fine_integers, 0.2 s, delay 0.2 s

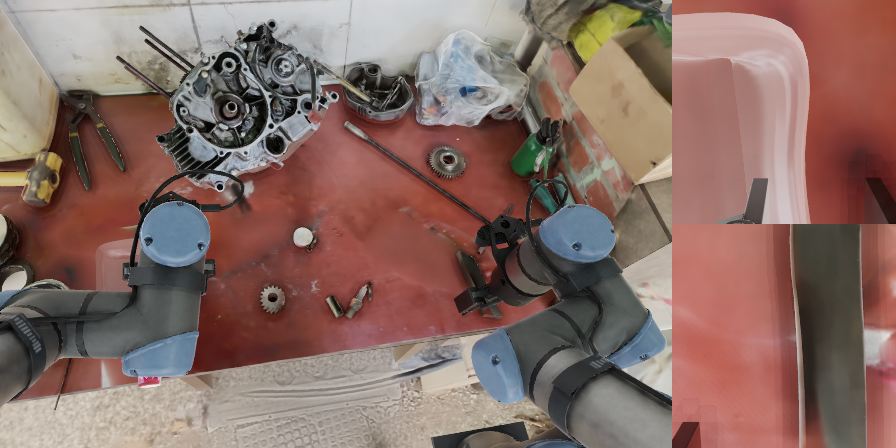R 279 -372 23, 1 1 -100, 10 -100 -1, 88. L 397 185 36, 20 26 -94, 3 -97 -26, 43. Camera 94 -1 795, 44 -14 -89, -16 -98 8
27931,-37166,2325,-31319,-1537,-114,8760,39728,18484,3624,-28650,-80,-3005,4268

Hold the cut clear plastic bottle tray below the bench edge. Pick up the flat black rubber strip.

27903,-37173,2248,-31327,-1556,-94,8321,39736,18480,3627,-28654,-85,-3016,3812
